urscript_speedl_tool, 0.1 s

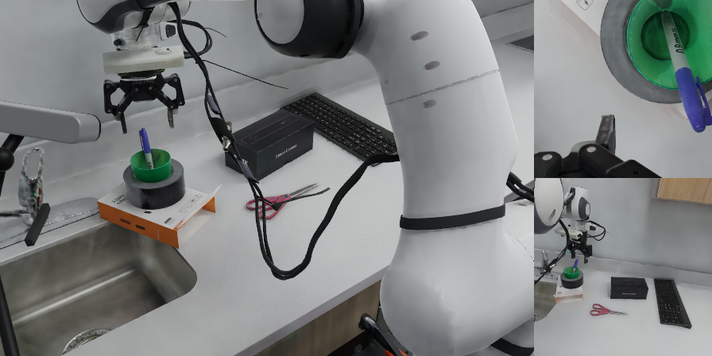R -235 487 903, 2 99 -10, -96 0 -27, 82. Camera 645, 0 56 83, 100 0 0

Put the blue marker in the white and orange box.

speedl(in_tool([0.005, 0.028, 0.000, 0.06, 0.03, -0.38]), a=5)
rq_move(0)
